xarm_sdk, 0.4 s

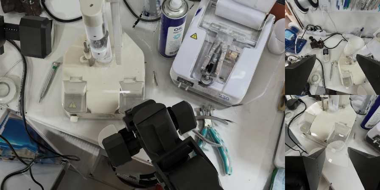R 269 -11 99, 59 42 -69, 57 -82 0, 45. L 356 225 297, 77 -3 -63, -2 -100 2, 86. Camera 37 -52 823, 37 5 -93, 15 -99 0
right.set_servo_cartesian([268.6, -11.4, 98.6, 179.8, -46.5, 35.2])
right.set_gripper_position(441)
left.set_servo_cartesian([355.9, 224.8, 297.0, 178.5, -50.6, -0.2])
left.set_gripper_position(850)

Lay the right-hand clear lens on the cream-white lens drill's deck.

right.set_servo_cartesian([272.3, -8.5, 101.3, 180.1, -47.0, 34.7])
right.set_gripper_position(390)
